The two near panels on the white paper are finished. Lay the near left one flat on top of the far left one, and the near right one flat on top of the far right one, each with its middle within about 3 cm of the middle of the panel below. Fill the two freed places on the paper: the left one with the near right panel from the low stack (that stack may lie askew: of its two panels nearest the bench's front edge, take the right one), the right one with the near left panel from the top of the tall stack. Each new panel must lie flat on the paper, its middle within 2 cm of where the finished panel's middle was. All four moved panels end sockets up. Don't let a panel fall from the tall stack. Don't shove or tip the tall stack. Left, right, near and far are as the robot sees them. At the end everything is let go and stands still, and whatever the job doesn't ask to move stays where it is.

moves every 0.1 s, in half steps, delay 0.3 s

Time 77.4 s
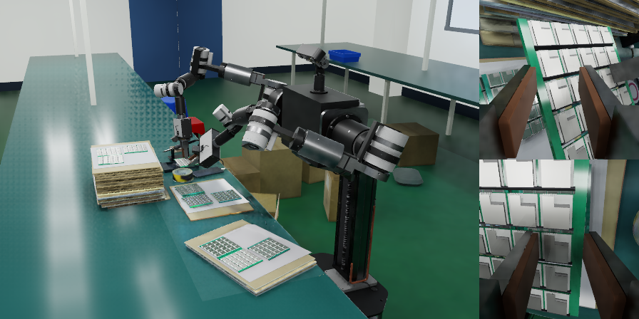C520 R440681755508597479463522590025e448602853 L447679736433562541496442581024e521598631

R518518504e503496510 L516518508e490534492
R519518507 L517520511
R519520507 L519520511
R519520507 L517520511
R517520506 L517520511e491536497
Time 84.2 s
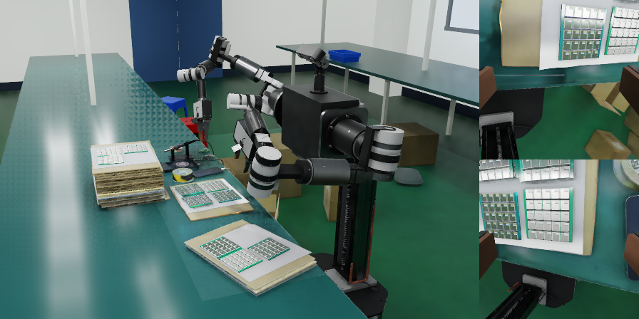C520 R458667778505594466463534587073e469592887 L500668699480591537458458580073e520623591

hold
hold
hold
hold
hold
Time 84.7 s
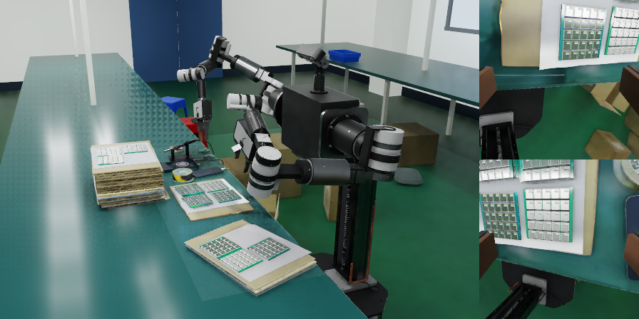C520 R458667778505594466463534587073e469592887 L500668699480591537458458580073e520623591

done
